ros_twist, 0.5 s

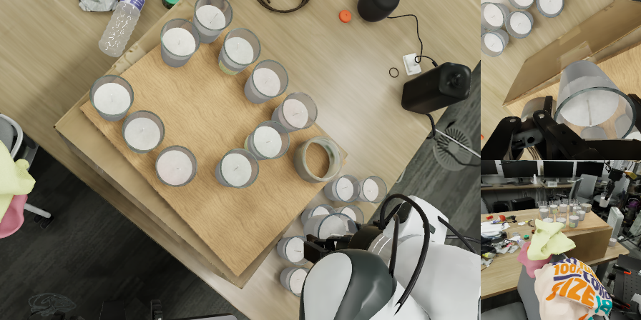R 418 -332 404, 20 4 -98, -27 96 -2, 68. Camera 447 12 1114, 12 -25 -96, -1 -97 26

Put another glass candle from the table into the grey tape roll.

twist: {linear: {x: 0.186, y: -0.030, z: 0.010}, angular: {x: 0.00, y: 0.01, z: -0.41}}
gripper: {position: 0.027}
